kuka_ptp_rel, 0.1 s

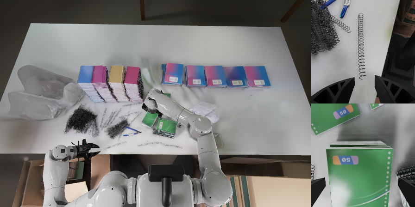R joints -16 -87 0 -55 168 8 -81, 460 53 80, -3 1 -100, -47 -88 0, 89. L joints 146 -32 -130 -93 -20 -12 -76, 214 410 67, 21 -61 -77, -95 -32 0, 34. Camera 58 47 1235, 39 -1 -92, 0 -100 2

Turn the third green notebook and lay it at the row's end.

R: PTP_REL {A1 -0.33, A2 0.10, A3 -0.08, A4 -0.11, A5 -0.31, A6 -0.02, A7 0.37}
R: GRIP(89.8)
L: GRIP(34.3)
